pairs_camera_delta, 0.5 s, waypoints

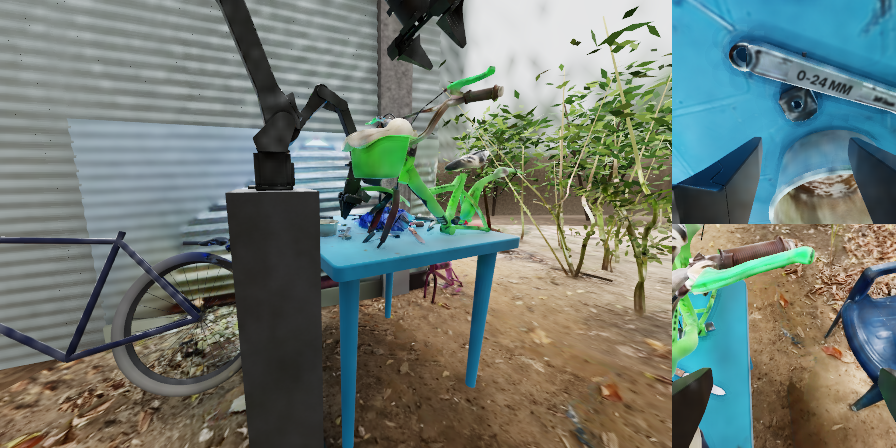R 219 -347 458, 73 60 34, 29 18 -94, 86. L 32 -34 903, -25 96 15, 15 19 -97, 46. Camera 205, 0 -98 -19

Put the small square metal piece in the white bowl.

R: position x=+0 y=+0 z=+0 | L: position x=-3 y=+10 z=+2 rotation rx=+0.0 ry=+1.2 rz=+0.2 grip=-1
